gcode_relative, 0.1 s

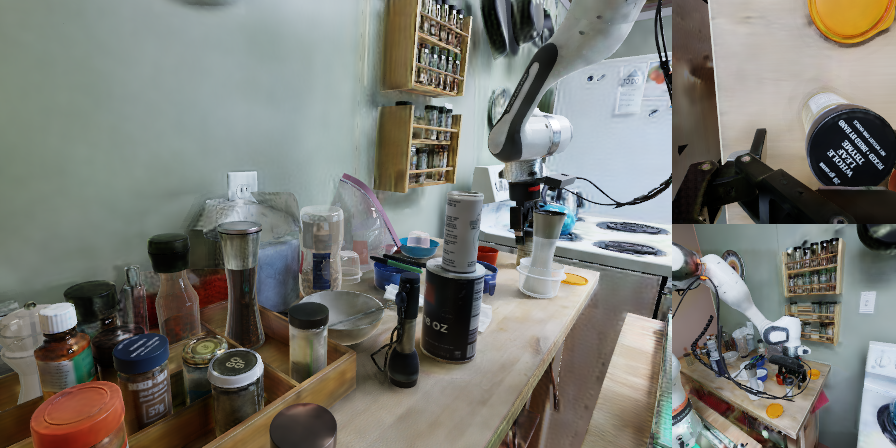R 380 -304 68, -16 -2 -99, 3 100 -2, 87. Camera 110 721 313, 68 -70 -22, -72 -70 2

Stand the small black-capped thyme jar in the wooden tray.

G91 G1 X-0.3 Y-0.3 Z0.6 A0.0 B-1.3 C0.1 S87.5
